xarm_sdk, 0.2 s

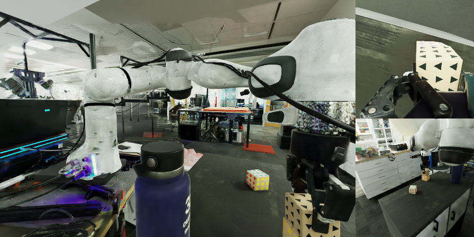R 581 -264 453, 0 0 -100, -15 -99 0, 57. Camera 346 -535 669, -8 99 -11, 100 8 0
arm.set_servo_cartesian([580.9, -263.8, 453.2, 179.8, -0.1, -8.6])
arm.set_gripper_position(555)

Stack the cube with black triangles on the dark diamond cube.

arm.set_servo_cartesian([581.1, -263.9, 453.1, 179.9, 0.0, -8.5])
arm.set_gripper_position(231)
